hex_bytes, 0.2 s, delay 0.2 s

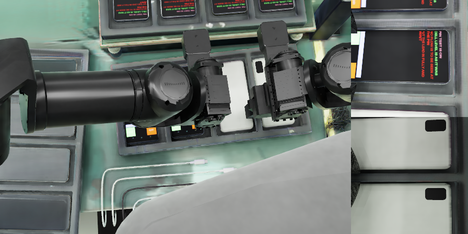R 181 900 180, -1 100 2, 99 1 12, 11. L 29 903 164, -10 100 1, 99 10 11, 64. Camera 929, 0 98 19, 100 0 0

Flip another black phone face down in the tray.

800800800800800800FFF7FA7EC7CB800800800550
